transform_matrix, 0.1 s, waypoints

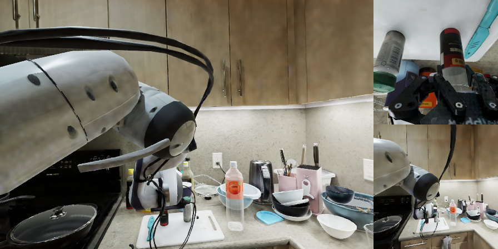R 771 153 94, 52 33 -79, -55 84 0, 42. Camera 16 -291 493, 92 38 -1, 38 -92 -3
matrix: -0.660 -0.545 0.517 0.771 -0.432 0.838 0.333 0.153 -0.614 -0.003 -0.789 0.094; gripper: 0.042

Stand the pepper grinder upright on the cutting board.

matrix: -0.664 -0.544 0.513 0.769 -0.432 0.839 0.331 0.153 -0.610 -0.002 -0.792 0.094; gripper: 0.080
